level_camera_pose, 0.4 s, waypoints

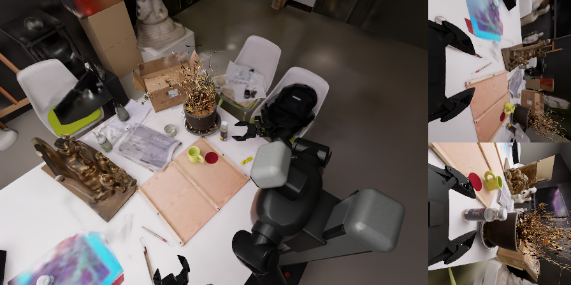R 121 1242 841, -91 34 22, 24 0 97, 92. L -209 1122 59, -44 57 70, 85 0 53, 92. Camera 1356, 0 86 52, 100 0 0
R530810460409534522524500597092 L448780265456557570585500553092

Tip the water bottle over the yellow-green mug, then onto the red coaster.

R516816464409534522524500597091
